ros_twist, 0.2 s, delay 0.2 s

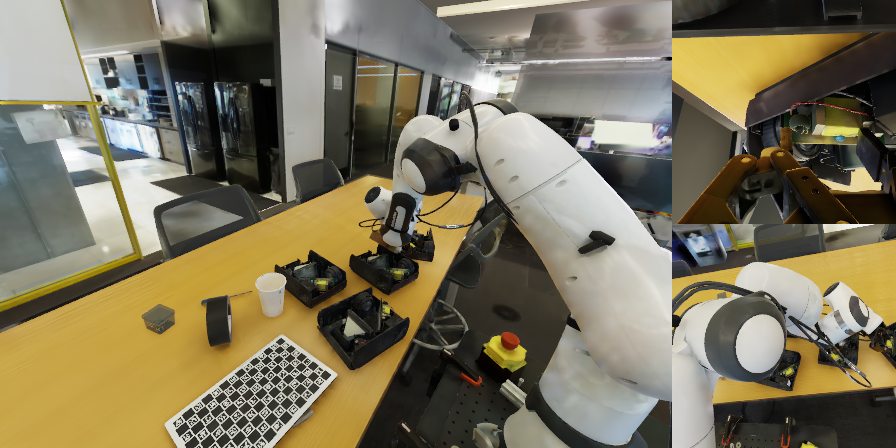R 516 -483 75, -20 -67 -72, 97 -26 -3, 49. Camera 117 462 603, 59 -68 -42, -74 -67 4

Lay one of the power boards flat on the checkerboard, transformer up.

twist: {linear: {x: 0.001, y: -0.001, z: -0.002}, angular: {x: 0.00, y: -0.01, z: -0.01}}
gripper: {position: 0.049}
